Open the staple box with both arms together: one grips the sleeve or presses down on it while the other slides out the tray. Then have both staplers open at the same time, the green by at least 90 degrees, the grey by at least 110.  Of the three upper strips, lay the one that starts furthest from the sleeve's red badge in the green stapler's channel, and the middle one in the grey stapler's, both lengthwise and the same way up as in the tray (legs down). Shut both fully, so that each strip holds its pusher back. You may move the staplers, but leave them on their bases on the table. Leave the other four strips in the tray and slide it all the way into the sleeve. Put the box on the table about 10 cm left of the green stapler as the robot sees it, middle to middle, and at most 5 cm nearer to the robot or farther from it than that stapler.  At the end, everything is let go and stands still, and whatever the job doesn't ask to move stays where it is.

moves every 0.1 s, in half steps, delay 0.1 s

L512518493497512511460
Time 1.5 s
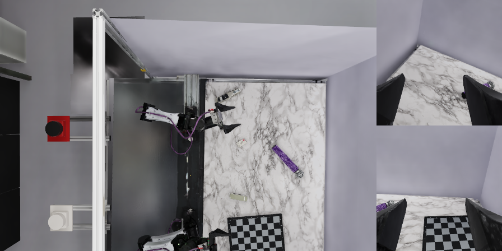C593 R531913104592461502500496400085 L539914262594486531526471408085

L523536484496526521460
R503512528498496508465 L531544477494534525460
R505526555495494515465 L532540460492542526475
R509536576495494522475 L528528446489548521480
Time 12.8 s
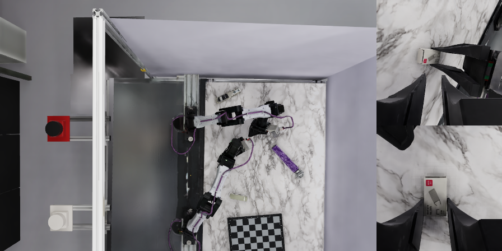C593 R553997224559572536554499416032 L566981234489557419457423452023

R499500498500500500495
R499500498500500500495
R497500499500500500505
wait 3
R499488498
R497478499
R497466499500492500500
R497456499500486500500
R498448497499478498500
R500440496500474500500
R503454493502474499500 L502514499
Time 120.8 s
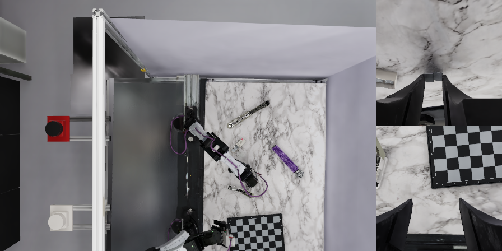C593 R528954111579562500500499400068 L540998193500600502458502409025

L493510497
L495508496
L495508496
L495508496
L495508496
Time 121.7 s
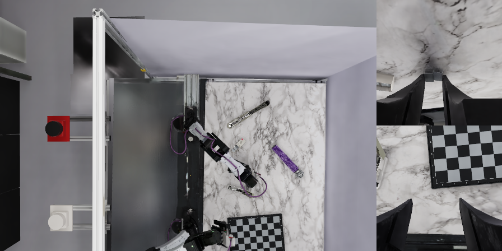C593 R528954111579562500500499400068 L539999193500600502459502409025

hold
hold
L500500500500500500514
L500500500500500500510
L500498500500500500507
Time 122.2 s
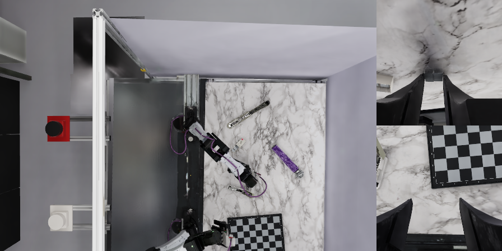C593 R528954111579562500500499400068 L539999193500600502459502409032

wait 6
L502486499
L502474499
L503464498
L503454498
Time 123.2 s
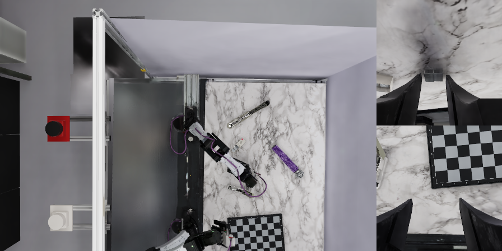C593 R528954111579562500500499400068 L539999193499600502459502409035

L505454497488514496511
L503456498479528492511
L503456498469540488508
L505460497463548485500
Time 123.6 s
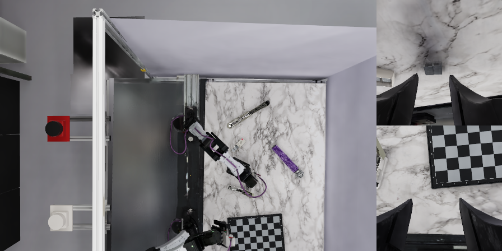C593 R528954111579562500500499400068 L538997193499600500454499411045

L514464492459552482500
L517470490458554481500
L522474489458554481500
L522472489458556481500
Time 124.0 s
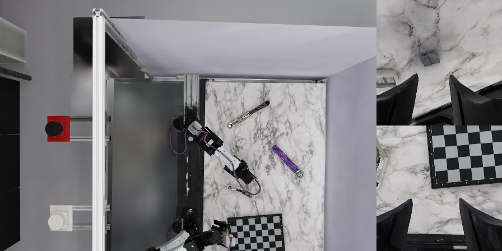C593 R528954111579562500500499400068 L536993194501598483434488426045

L521470488455556480500
L519470489454558478500
L517470490454558478500
L516470488454558478500
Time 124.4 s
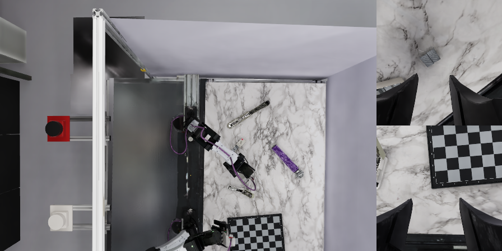C593 R528954111579562500500499400068 L537992195500595469420481443045

L518470487454558478500
L514472489454558478500
L513472490452560478500
L511472491452560478500
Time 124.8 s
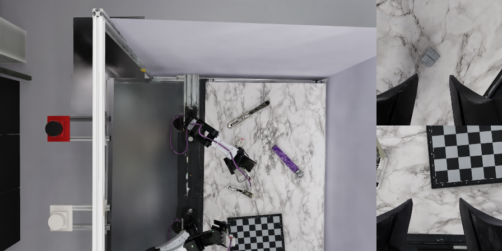C593 R528954111579562500500499400068 L538991196495589454409477466045

L508470490452560478500
L507470491451560476500
L502474492450560479500
L498478497451560480500
